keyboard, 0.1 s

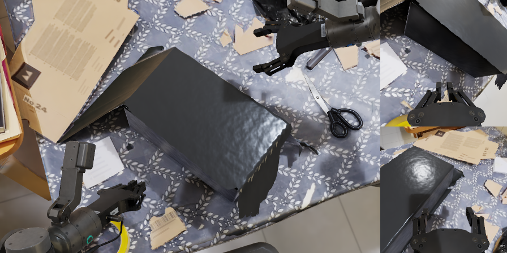R 136 801 431, -82 57 5, 7 0 100, 72. L -100 860 173, 48 68 55, 87 -44 -22, 12. Camera 959, 0 95 32, 100 0 0

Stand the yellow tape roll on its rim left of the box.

L> a7 f1 s5 e4 j2 z8
